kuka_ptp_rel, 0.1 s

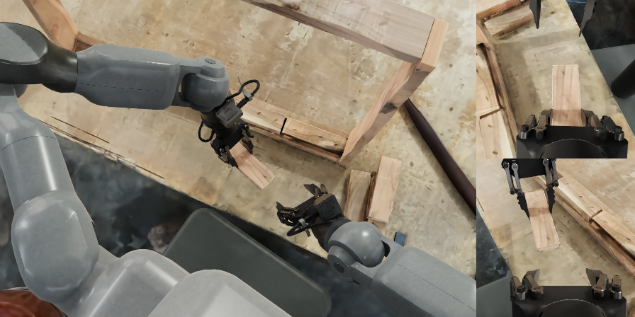R joints 33 48 -100 122 89 -22 17, 357 17 115, 21 51 -84, 92 -39 0, 76. L joints -24 -32 85 -103 -28 17 47, 368 159 90, -8 -43 -90, -99 17 1, 45. Camera 108 -7 1310, 20 14 -97, 57 -82 0

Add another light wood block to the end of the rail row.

R: PTP_REL {A1 -1.14, A2 -2.88, A3 -0.32, A4 0.41, A5 1.79, A6 1.75, A7 3.72}
R: GRIP(77.2)
L: PTP_REL {A1 1.34, A2 2.89, A3 -1.98, A4 1.75, A5 0.58, A6 -1.28, A7 1.39}
L: GRIP(0.0)
